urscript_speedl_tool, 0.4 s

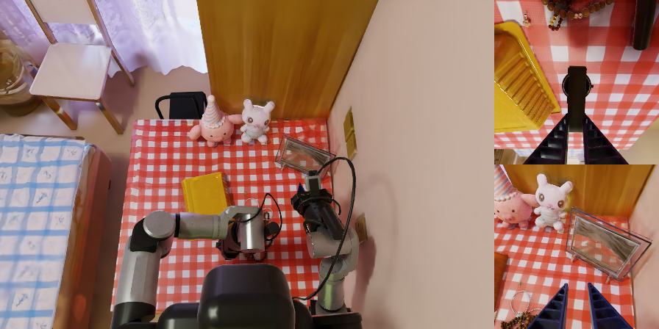R 181 1083 375, -15 57 81, 98 -1 18, 24. L -100 1240 204, -35 94 -1, 5 0 -100, 17. Camera 1334, -1 93 38, 100 1 0

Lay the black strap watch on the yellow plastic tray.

speedl(in_tool([0.000, 0.000, 0.000, 0.00, 0.00, 0.00]), a=5) # right
rq_move(197) # right
speedl(in_tool([-0.048, -0.072, -0.023, 0.04, 0.42, -0.66]), a=5) # left
rq_move(255) # left
